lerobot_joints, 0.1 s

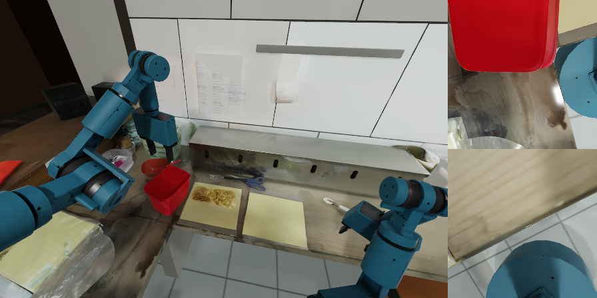R joints 134 -108 92 116 -27 -142 -153, 392 -416 106, 29 1 -96, -64 -74 -20, 72. L joints -159 -104 121 -64 -30 127 -14, 590 216 283, 1 0 -100, -50 -87 -1, 72. Torso joints 317. Base. Camera 58 1 689, 81 0 -58, 0 -100 1
{"right_j1.pos": 134.5, "right_j2.pos": -108.1, "right_j3.pos": 92.0, "right_j4.pos": 116.3, "right_j5.pos": -27.0, "right_j6.pos": -141.6, "right_j7.pos": -153.0, "right_grip.pos": 100, "left_j1.pos": -159.1, "left_j2.pos": -103.8, "left_j3.pos": 121.3, "left_j4.pos": -63.7, "left_j5.pos": -30.5, "left_j6.pos": 126.8, "left_j7.pos": -14.1, "left_grip.pos": 100, "t1.pos": 317.0, "forward.pos": 0.0, "left.pos": 0.0, "turn_left.pos": 0.0}

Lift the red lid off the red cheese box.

{"right_j1.pos": 134.5, "right_j2.pos": -108.1, "right_j3.pos": 92.0, "right_j4.pos": 116.3, "right_j5.pos": -27.0, "right_j6.pos": -141.6, "right_j7.pos": -153.0, "right_grip.pos": 100, "left_j1.pos": -159.1, "left_j2.pos": -103.8, "left_j3.pos": 121.3, "left_j4.pos": -63.7, "left_j5.pos": -30.5, "left_j6.pos": 126.8, "left_j7.pos": -14.1, "left_grip.pos": 100, "t1.pos": 317.0, "forward.pos": 8.9, "left.pos": -4.8, "turn_left.pos": 0.3}
